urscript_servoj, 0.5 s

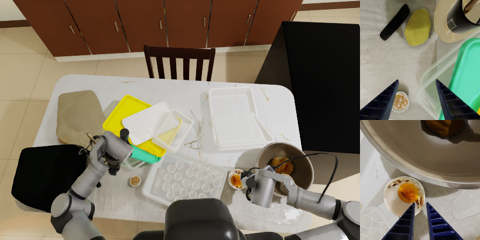R joints -31 -87 44 -141 -54 74 34, 272 -299 95, 27 -13 -95, -81 -57 -15, 22. L joints -48 51 -30 -95 50 109 -27, 404 314 103, 5 29 -96, 98 -17 0, 68. Camera 72 7 1215, 44 -1 -90, -6 -100 -2
servoj([-0.5423, -1.5256, 0.7608, -2.4615, -0.9426, 1.2958, 0.6000]) # right
rq_move(202) # right
servoj([-0.8404, 0.8966, -0.5249, -1.6656, 0.8732, 1.9083, -0.4658]) # left
rq_move(87) # left

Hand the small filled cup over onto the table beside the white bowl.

rq_move(201) # right
servoj([-0.4434, 1.0137, -0.1960, -1.8070, 1.2700, 1.5883, -0.7356]) # left
rq_move(86) # left
